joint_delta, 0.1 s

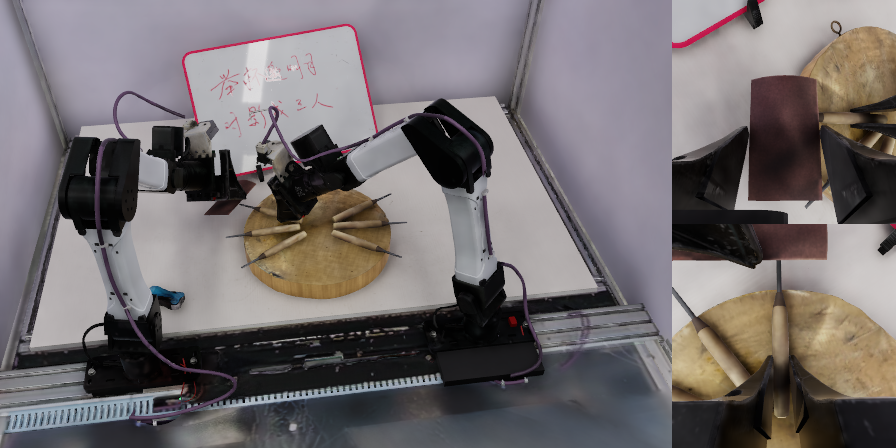R joints 43 106 61 5 -11 -10, 323 34 63, 42 64 -64, 84 -54 0, 15. L joints -12 93 46 8 28 -5, 371 143 90, 58 -61 -54, -49 -79 37, 66. Camera -739 62 1041, 72 -10 -69, -13 -99 0

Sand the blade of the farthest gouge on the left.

R501513492465500501485 L502501486495502502480
